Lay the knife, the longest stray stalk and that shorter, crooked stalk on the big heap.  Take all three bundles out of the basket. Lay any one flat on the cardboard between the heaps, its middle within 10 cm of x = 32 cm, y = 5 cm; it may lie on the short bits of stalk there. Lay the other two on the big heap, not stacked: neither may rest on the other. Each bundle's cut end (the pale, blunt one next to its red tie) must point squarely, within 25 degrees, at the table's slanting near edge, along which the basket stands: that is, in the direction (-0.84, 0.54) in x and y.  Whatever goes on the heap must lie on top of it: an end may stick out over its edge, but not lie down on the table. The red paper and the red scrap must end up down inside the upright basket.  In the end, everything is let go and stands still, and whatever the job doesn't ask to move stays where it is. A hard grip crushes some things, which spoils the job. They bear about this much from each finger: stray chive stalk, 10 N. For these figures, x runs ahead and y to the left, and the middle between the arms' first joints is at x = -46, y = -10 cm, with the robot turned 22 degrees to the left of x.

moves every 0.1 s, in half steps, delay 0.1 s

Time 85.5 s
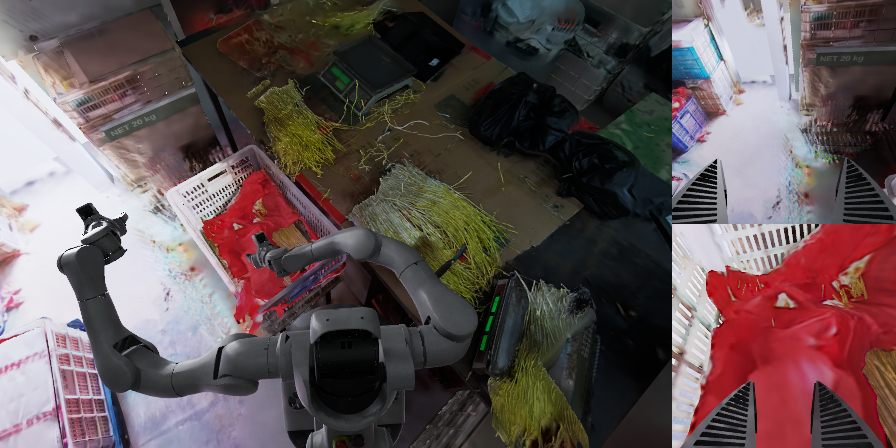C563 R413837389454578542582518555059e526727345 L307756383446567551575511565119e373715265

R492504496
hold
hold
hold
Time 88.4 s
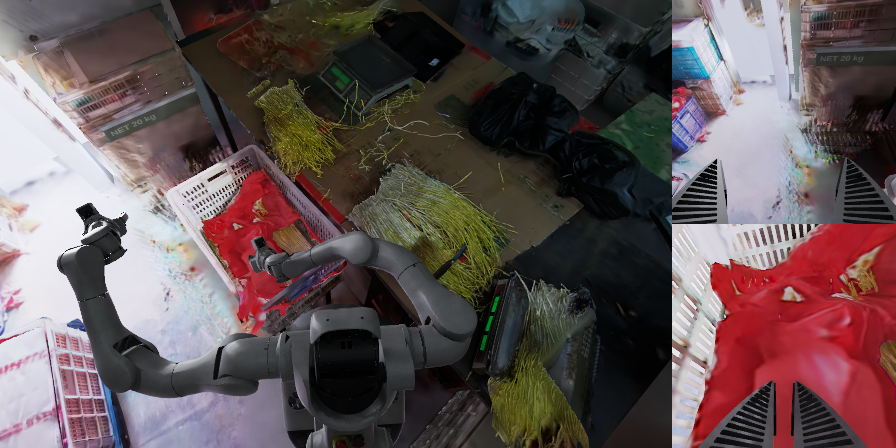C563 R411839387453577543581519555017e525729343 L307756383446567551575511565119e373715265

hold
R500486504e502492506
R499446510496502498500e509470521
R493390520494500498500e518440535
R488338529e525416546
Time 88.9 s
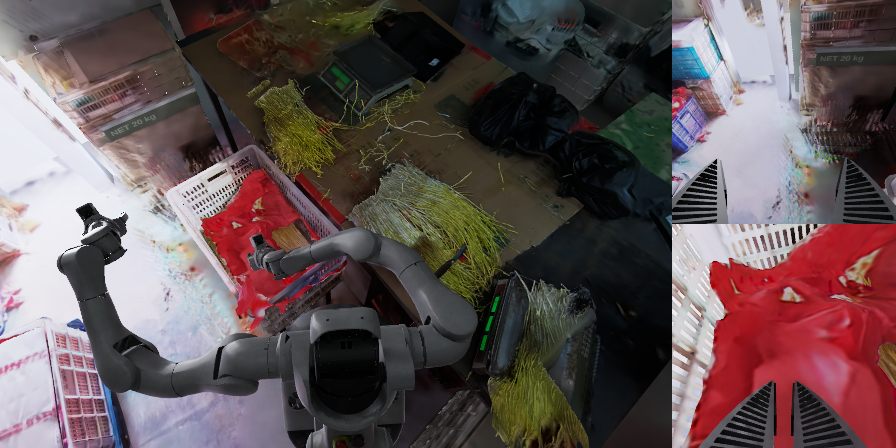C563 R411832388454578541582520554017e526725346 L307756383446567551575511565119e373715265

R486306533504494500500e530406544
R486312527508490500500e528414536
R495368520506492500500e521440521
R501442510e511472511
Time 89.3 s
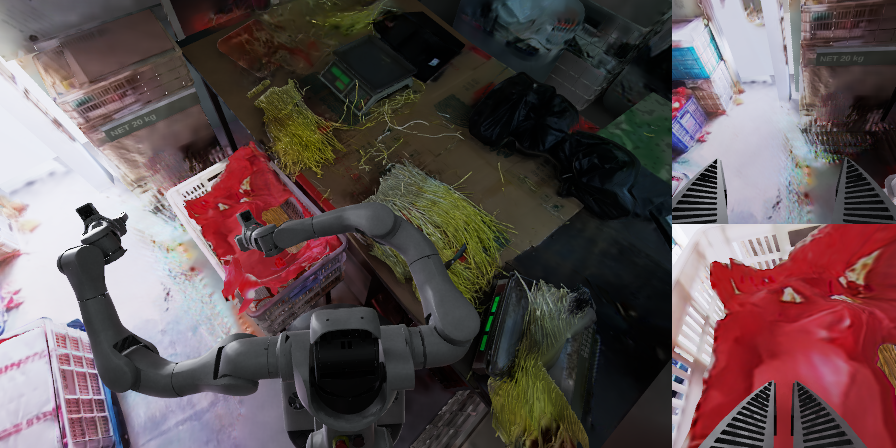C563 R407798392452578540579520557016e530710353 L307756383446567551575511565119e373715265

R502486504
hold
hold
hold
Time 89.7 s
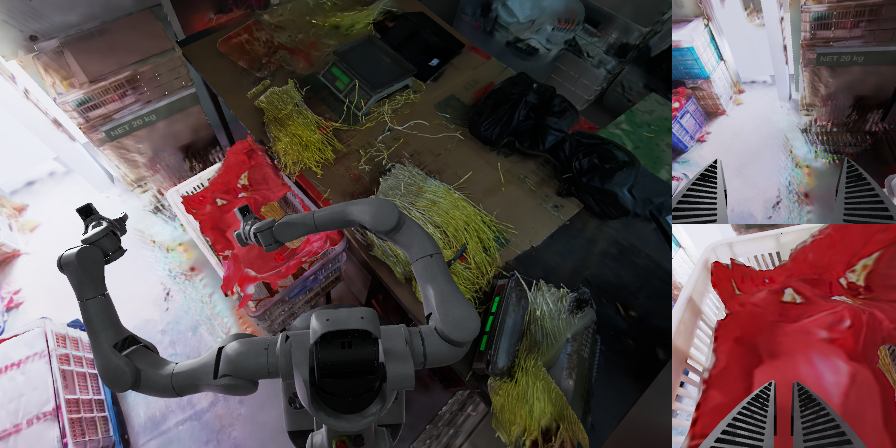C563 R408793393451577541579519558016e531707354 L307756383446567551575511565119e373715265

R498476504e500490502
R497414514500504500500e498466504
R499340524498506498500e496438504
R501284518e496416502
R510268509502498500500e500410500
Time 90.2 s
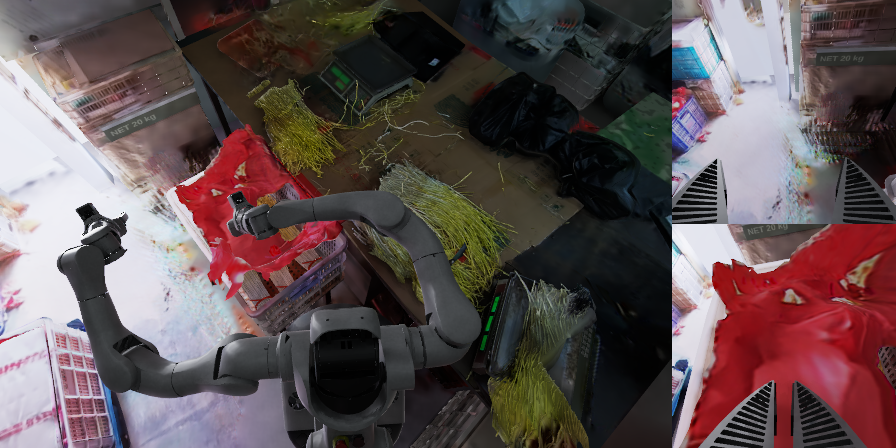C563 R406771394453578540580520556016e530699354 L307756383446567551575511565119e373715265

R514292497506494500500e504420498
R514362495506496500500e504446496
R508442498e504476498
R504488500
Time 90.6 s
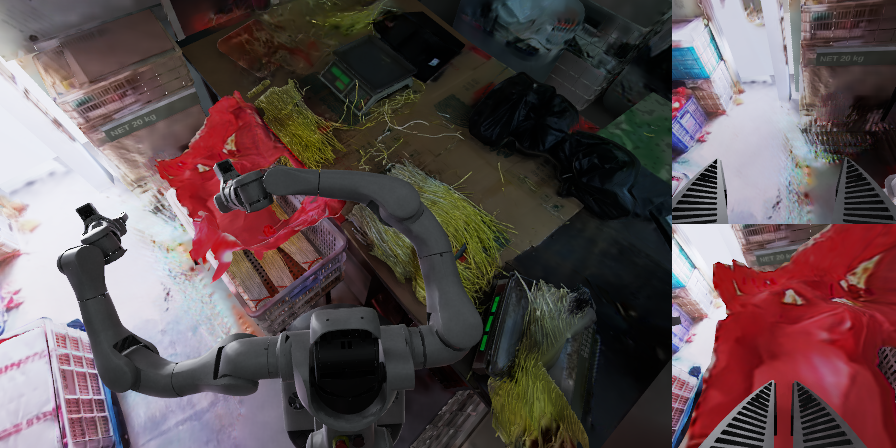C563 R408737394451577541579519558016e530686354 L307756383446567551575511565119e373715265

hold
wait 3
R507500510502500498500e504498500
R524498543510502495500e512492503
R551496591521504491500e526484507
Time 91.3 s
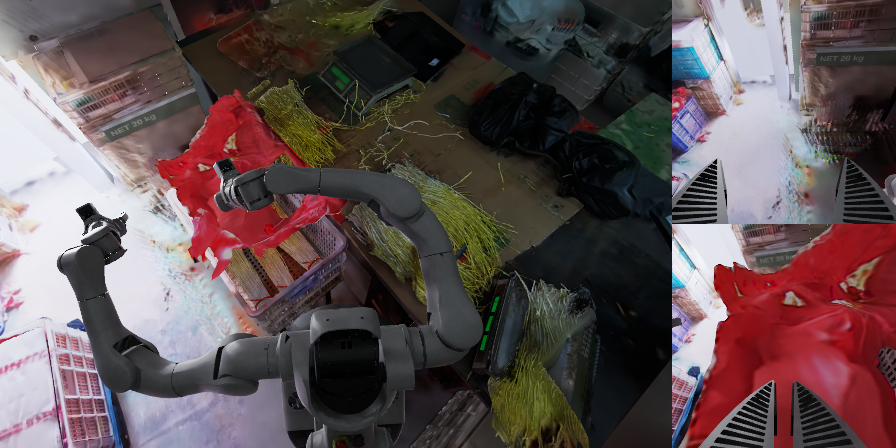C563 R409736395452577542579517559016e532685354 L307756383446567551575511565119e373715265

R584492637533506484500e539476510
R620482673541508478500e551466511
R653466695546510471500e562458510
R694444711550512465500e572450506
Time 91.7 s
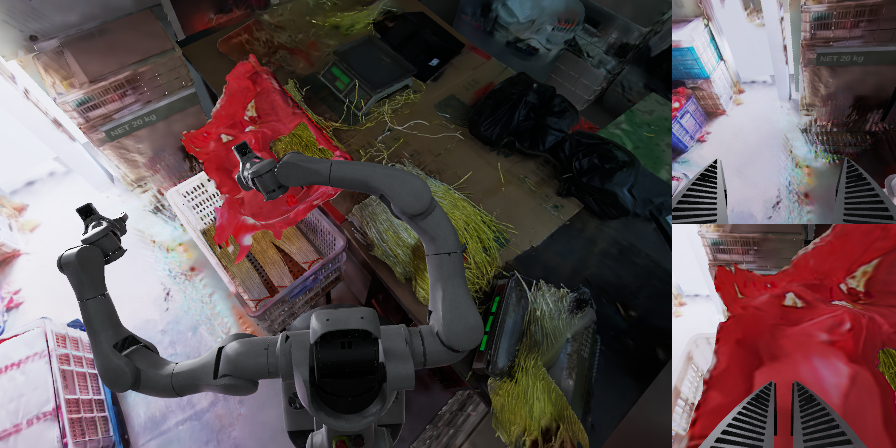C563 R428734423463570561582493557016e539680355 L307756383446567551575511565119e373715265

R734420718550516459500e582444501
R653442629530510474500e552464497
R675428622528512472500e556462493
R764404655537518454500e581452487
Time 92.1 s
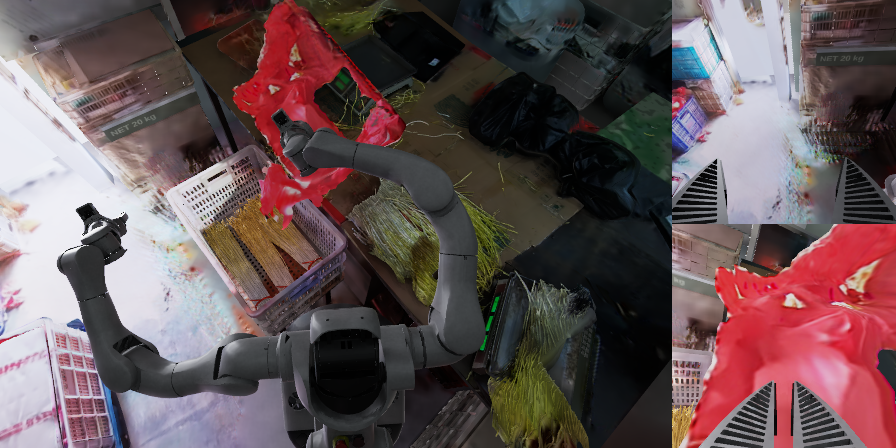C563 R465722458484556581580459544016e552671355 L307756383446567551575511565119e373715265

R704424610526516467500e561464487
R715410586522518467500e563462482
R807384596525526451500e586456471
R737408564518522467500e565468476
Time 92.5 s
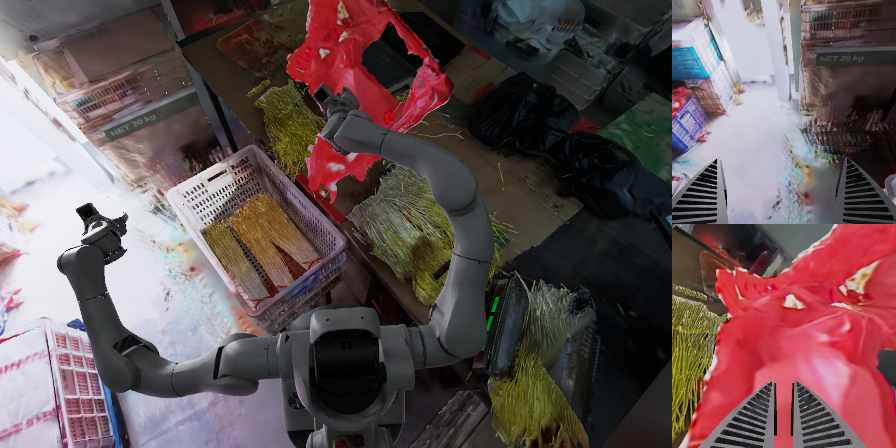C563 R513706481508540591568431524016e565664352 L307756383446567551575511565119e373715265

R742402536514524469500e566468470
R827386521513532453500e585466455
R748414506510526469500e562476465
R736416479506528472500e560478461
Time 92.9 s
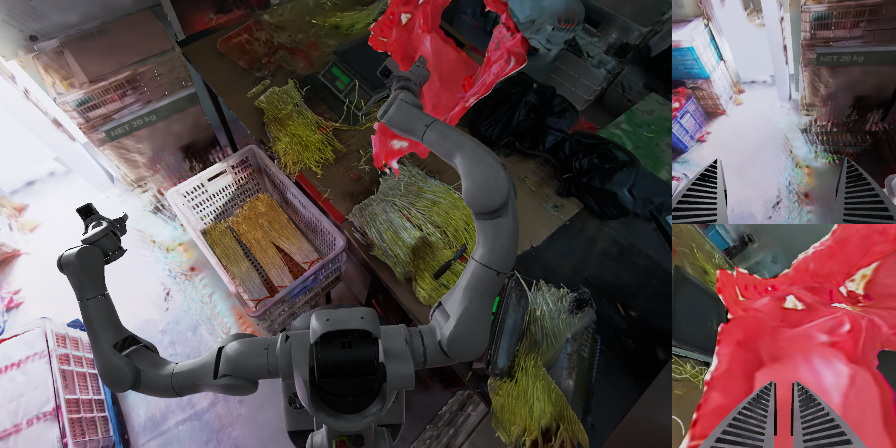C563 R568686489535524590548413505016e581658346 L307756383446567551575511565119e373715265

R805408451502536462500e575480448
R731432455501528476500e556486461
R708440438499528480500e552490459
R756438408496534472500e561494449
